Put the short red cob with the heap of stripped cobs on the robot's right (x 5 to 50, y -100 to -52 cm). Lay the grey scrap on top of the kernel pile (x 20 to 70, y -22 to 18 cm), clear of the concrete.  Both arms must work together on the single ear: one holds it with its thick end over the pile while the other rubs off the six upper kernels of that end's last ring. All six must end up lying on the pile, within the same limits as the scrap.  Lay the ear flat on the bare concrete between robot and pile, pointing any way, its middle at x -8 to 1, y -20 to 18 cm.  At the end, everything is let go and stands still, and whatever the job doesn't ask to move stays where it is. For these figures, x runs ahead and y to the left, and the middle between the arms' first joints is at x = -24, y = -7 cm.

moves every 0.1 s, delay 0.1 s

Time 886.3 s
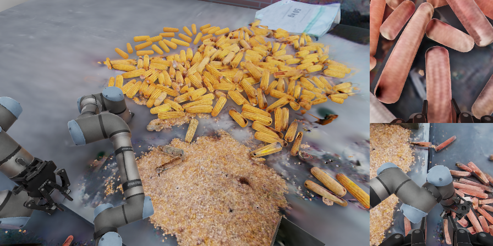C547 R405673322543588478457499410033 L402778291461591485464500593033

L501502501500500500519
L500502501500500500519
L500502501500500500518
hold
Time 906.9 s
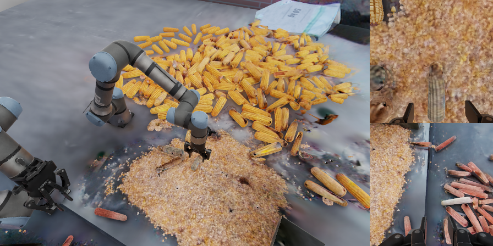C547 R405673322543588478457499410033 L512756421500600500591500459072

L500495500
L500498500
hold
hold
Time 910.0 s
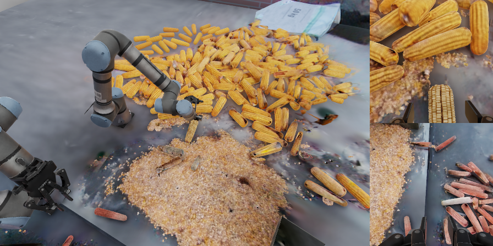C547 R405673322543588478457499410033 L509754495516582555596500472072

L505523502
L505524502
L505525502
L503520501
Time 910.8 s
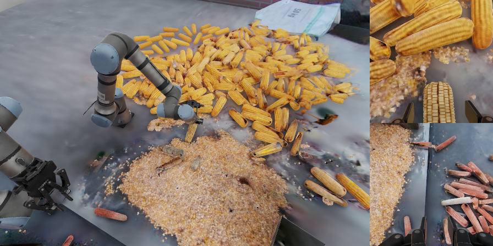C547 R405673322543588478457499410033 L511763496517582555596499472072

L501519505
L501516504
L501513504
L500511503
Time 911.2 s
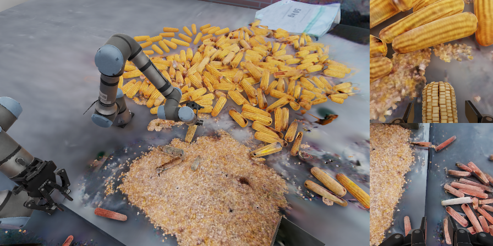C547 R405673322543588478457499410033 L511767497517582555596499472072

L500508502
L500506501
L500504501500500501460
L500503500500500501460
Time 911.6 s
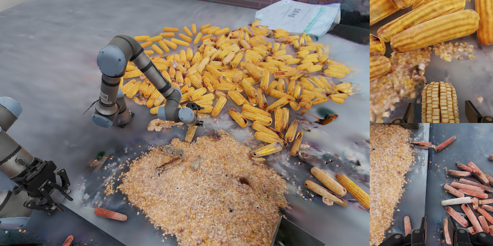C547 R405673322543588478457499410033 L511769497517582555596500472072

L500502500500500501460
hold
L500501500500500500460
L500501500500500500460
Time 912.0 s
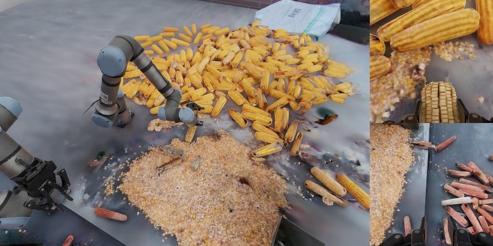C547 R405673322543588478457499410033 L511769498516582555596500472050

L500501500500500500460
L500501500500500500460
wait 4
L500495500500499500490
L500489499
L499483499500498500490
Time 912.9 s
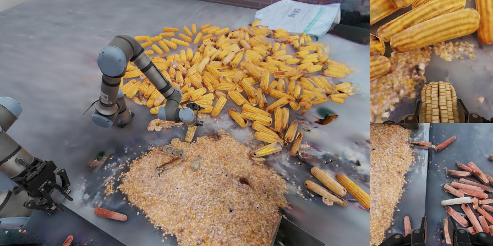C547 R405673322543588478457499410033 L511769498516582555596500472050

L500477499500497499490
L500474499500497499490
L500473499500497499490
L500475499
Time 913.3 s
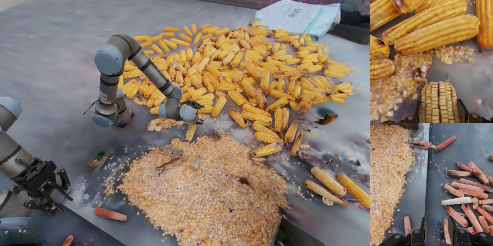C547 R405673322543588478457499410033 L511765498514582555597501474050

L500476497500490499490
L501477495500483499490
L501480493500477499490
L500482491501472499490
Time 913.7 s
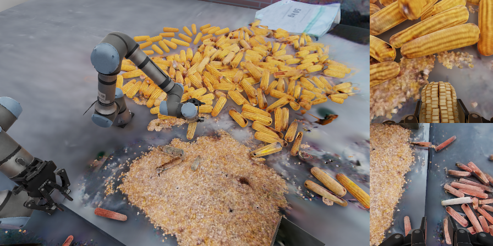C547 R405673322543588478457499410033 L511760497510582556598500481050

L500484490501470500490
L499487490501469500490
L499488490500468500490
L499489490500468500490
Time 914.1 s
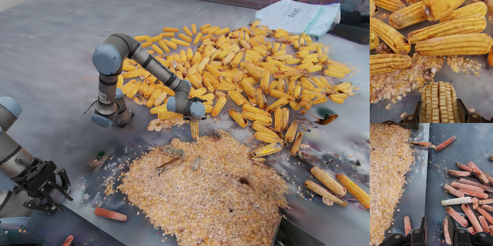C547 R405673322543588478457499410033 L511756495497582557600500505050

L499490490500468500490
L499490491500468500490
L500490491501468500490
L500490490501468500490
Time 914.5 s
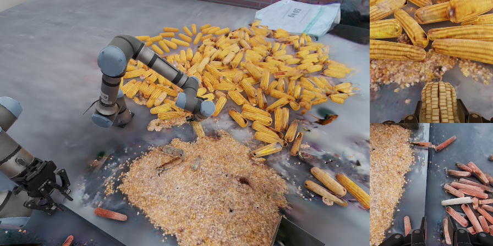C547 R405673322543588478457499410033 L511754493482582554595501532050

L500490490501468500490
L500490490500468500490
L500490490500467500490
L500490490500467500490
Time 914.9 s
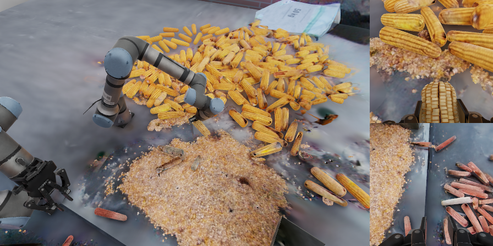C547 R405673322543588478457499410033 L511751490468582548583500556050

L500490490500467500490
L500490490501468500490
L500490490501468500490
L501490490501468500490
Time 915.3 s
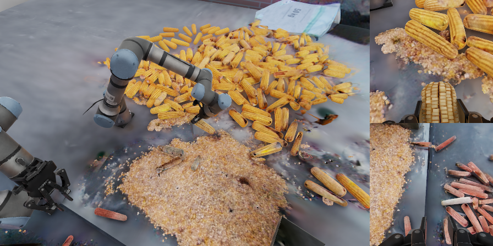C547 R405673322543588478457499410033 L511749488456582537565501576050

L501493492500476500490
L501495495500483500490
L500497497500490499490
L500498498500495499490
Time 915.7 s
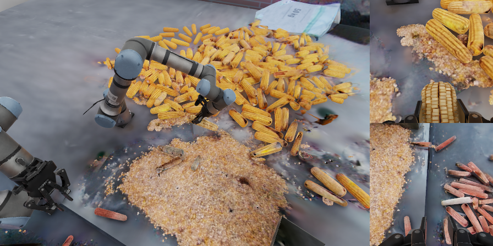C547 R405673322543588478457499410033 L511747486449582527547500588050

hold
hold
hold
hold
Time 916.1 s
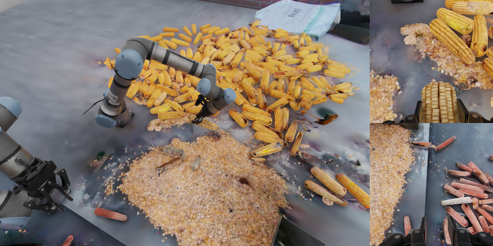C547 R405673322543588478457499410033 L511747485448582525544500590050

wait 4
L501501498
L504503489500496499490
L508506476500492497490
L513510459500486495490
L517513443500480493490
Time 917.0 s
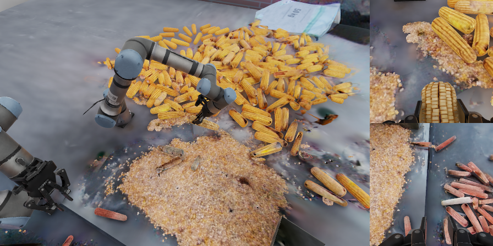C547 R405673322543588478457499410033 L512747483449583524541499591050

L521515426500474492490
L523516412499469492490
L524517399499465493490
L524516388498462494490
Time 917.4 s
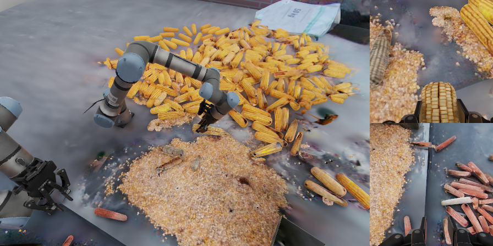C547 R405673322543588478457499410033 L516750467451586514522497597050

L522515380497460496490
L519512375497460498490
L516509373496460501490
L512506374496461504490
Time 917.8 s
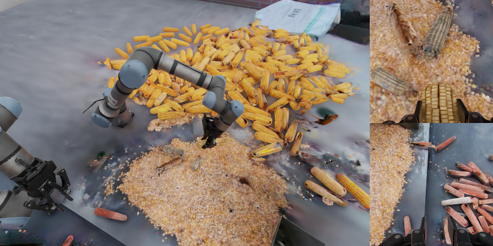C547 R405673322543588478457499410033 L522753439453588496490499599050

L508504378496463506490
L504502386496466508490
L501500397496469508490
L498499411496474509490
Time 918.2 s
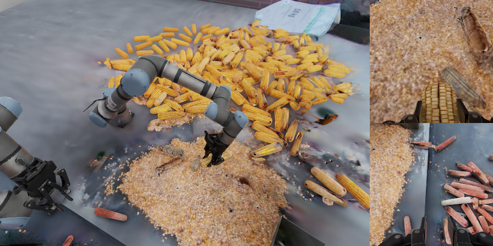C547 R405673322543588478457499410033 L524754410454586479459501591050

L497498428497479508490
L497499447498485506490
L498500466499490504490
L499501480499495503490
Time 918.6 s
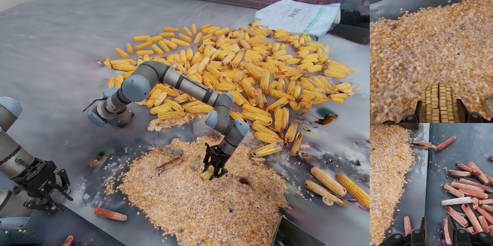C547 R405673322543588478457499410033 L524754392454583468443500582050

L499501489500497502490
L499502494
L499502497
L499502498
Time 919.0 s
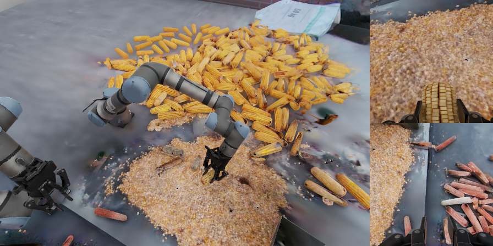C547 R405673322543588478457499410033 L523753389454582466440500580050

L499502498
hold
hold
hold
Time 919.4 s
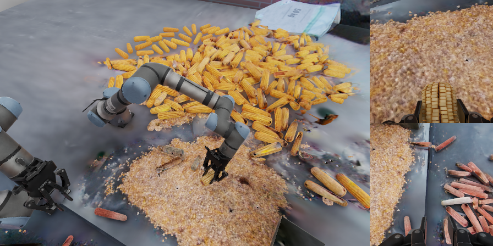C547 R405673322543588478457499410033 L523754388454582466440499580050

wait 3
R501500500
R503500501501502500500
R507500501502503500500
R512500502504506499500
R517499503505508499500
R523499505507511498500
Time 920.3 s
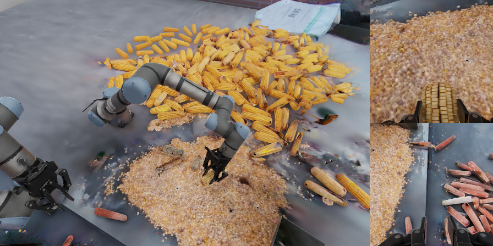C547 R406673322542588478454500411033 L523754388454582466440499580050

R528500506508514498500
R534500508510516498500
R539502509511518498500
R543503511512521498500
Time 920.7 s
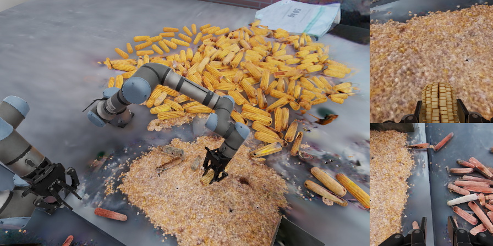C547 R412673324541589480445507417033 L523754388454582466440499580050

R548504512513523498500
R552506514514525498500
R556508516515527498500
R559510518516529498500
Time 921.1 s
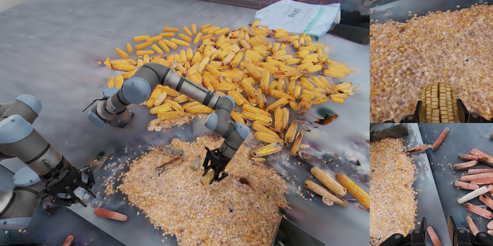C547 R423674326539590482431516430033 L523754388454582466440499580050

R562513520516530498500
R565515522516532498500
R567519525516533499500
R569522527517534499500
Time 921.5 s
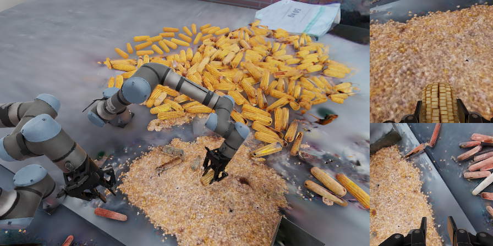C547 R438677331536592484416525452033 L523754388454582466440499580050

R570525529517535499500
R571529531517536499500
R571532533516537500500
R571535536516538500500
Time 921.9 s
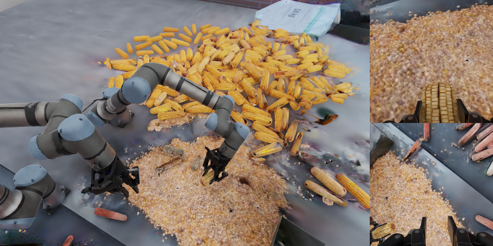C547 R454683337533594487406530482033 L523754388454582466440499580050

R570539538515538501500
R569542539515539501500
R567545541514539501500
R565548542513538501500
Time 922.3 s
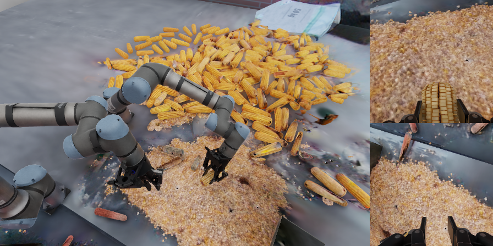C547 R471692346529595490406530516033 L523754388454582466440499580050

R563550543513538502500
R560552543512537502500
R557553544512537502500
R553555544511536502500
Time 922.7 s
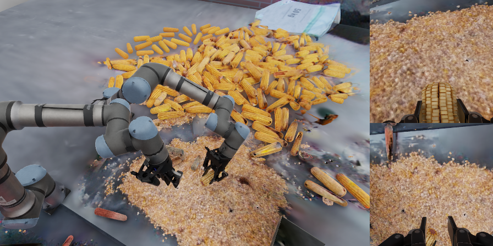C547 R487703356524597492416525548033 L523754388454582466440499580050

R550555543510535502500
R546555542509534502500
R542555541508533502500
R539554540507531502500
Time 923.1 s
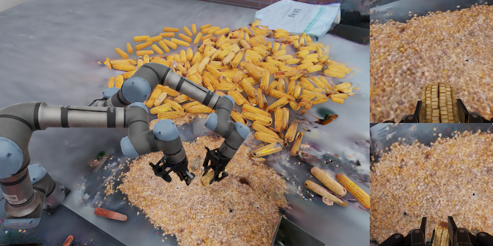C547 R499717366520598493434519573033 L523754388454582466440499580050

R535552538506529502500
R531550536506527502500
R528546533505525502500
R524543530505523502500
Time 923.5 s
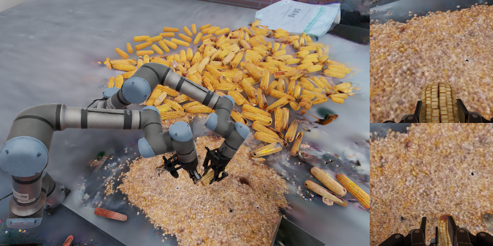C547 R508729375517598494454513588033 L523754388454582466440499580050

R521539527504520502500
R517534524503517501500
R514529520503514501500
R511523516502511501500
